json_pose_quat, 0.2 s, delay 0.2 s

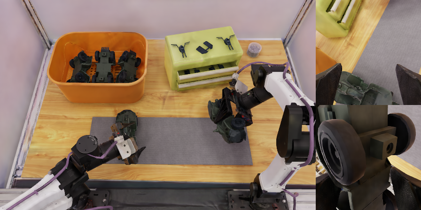R 243 -199 133, -9 67 -74, -8 -75 -66, 69. L 179 103 161, 54 -83 -17, -79 -43 -44, 83. Camera -183 21 969, 51 2 -86, 1 -100 -1
{"right": {"position": [0.243, -0.199, 0.133], "rotation": [0.356, -0.932, 0.018, 0.058], "gripper": 0.069}, "left": {"position": [0.179, 0.103, 0.161], "rotation": [0.169, 0.570, -0.508, 0.623], "gripper": 0.083}}

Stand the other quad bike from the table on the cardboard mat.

{"right": {"position": [0.202, -0.139, 0.161], "rotation": [0.448, -0.887, 0.025, 0.110], "gripper": 0.029}, "left": {"position": [0.176, 0.085, 0.180], "rotation": [0.202, 0.471, -0.570, 0.642], "gripper": 0.085}}
